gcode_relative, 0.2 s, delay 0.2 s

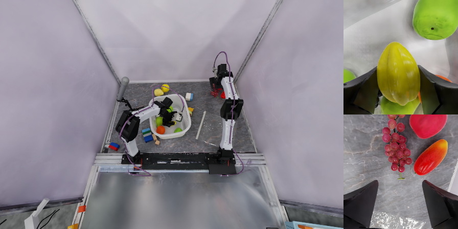R 552 -345 126, 49 -12 -86, 9 -98 19, 77. L 268 52 61, -10 -48 -87, -97 24 -2, 58. Camera -165 11 957, 49 3 -87, 1 -100 -3

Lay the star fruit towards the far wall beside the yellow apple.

T1 G91 G1 X0.0 Y0.0 Z0.0 A0.0 B0.0 C0.0 S76.3
T2 G91 G1 X22.8 Y5.3 Z19.6 A-0.7 B-0.7 C6.7 S17.0
